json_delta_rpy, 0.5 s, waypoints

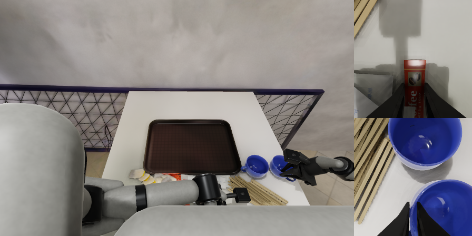R 382 -350 57, 19 51 -84, 96 -26 6, 9. L 267 -90 14, -1 -31 -95, -100 -7 3, 23. Base. Camera 65 60 687, 70 0 -72, 0 -100 0

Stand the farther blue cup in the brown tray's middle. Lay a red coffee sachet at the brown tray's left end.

{"right": {"position": {"x": -12.2, "y": 1.3, "z": 25.3}, "rotation": {"roll": 0.2, "pitch": 1.5, "yaw": -0.3}, "grip": 0.00}, "left": {"position": {"x": -7.2, "y": -3.2, "z": 1.6}, "rotation": {"roll": 0.2, "pitch": -0.3, "yaw": 0.1}, "grip": 0.18}}
